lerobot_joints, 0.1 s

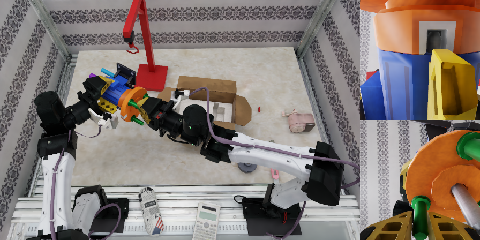R joints 65 82 63 20 6 95, 212 122 358, 51 86 0, -7 5 -100, 13. L joints 15 48 46 -11 53 100, 284 227 327, 74 -66 -15, -12 9 -99, 86. Camera -169 3 956, 49 2 -87, 0 -100 -2
{"right_j1.pos": 65.3, "right_j2.pos": 82.4, "right_j3.pos": 62.8, "right_j4.pos": 19.9, "right_j5.pos": 5.9, "right_j6.pos": 95.1, "right_grip.pos": 14, "left_j1.pos": 14.6, "left_j2.pos": 48.4, "left_j3.pos": 46.1, "left_j4.pos": -10.9, "left_j5.pos": 53.4, "left_j6.pos": 99.6, "left_grip.pos": 92}

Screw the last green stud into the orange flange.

{"right_j1.pos": 65.2, "right_j2.pos": 82.3, "right_j3.pos": 62.7, "right_j4.pos": 19.8, "right_j5.pos": 5.5, "right_j6.pos": 106.6, "right_grip.pos": 0, "left_j1.pos": 14.6, "left_j2.pos": 48.4, "left_j3.pos": 46.1, "left_j4.pos": -10.9, "left_j5.pos": 53.4, "left_j6.pos": 99.7, "left_grip.pos": 49}
